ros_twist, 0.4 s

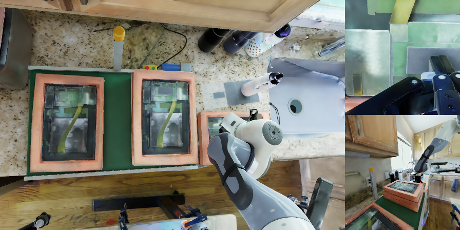R 471 -223 44, 0 0 -100, -100 0 0, 0. Camera 452 199 934, 13 -25 -96, -4 -97 24

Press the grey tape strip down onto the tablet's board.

twist: {linear: {x: -0.001, y: 0.000, z: 0.001}, angular: {x: 0.00, y: 0.00, z: 0.00}}
gripper: {position: 0.000}
